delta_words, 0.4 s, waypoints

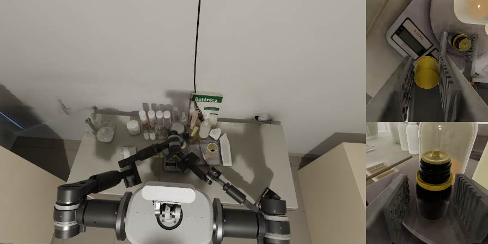R -16 1359 541, -65 26 72, 74 0 67, 38. L -45 1270 502, -1 100 0, 70 1 72, 21. Camera 1415, 1 86 50, 100 -1 0

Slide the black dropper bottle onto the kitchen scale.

R right 12 up 16 near 13 tipaway 0 L up 12 tipaway 0 close 12
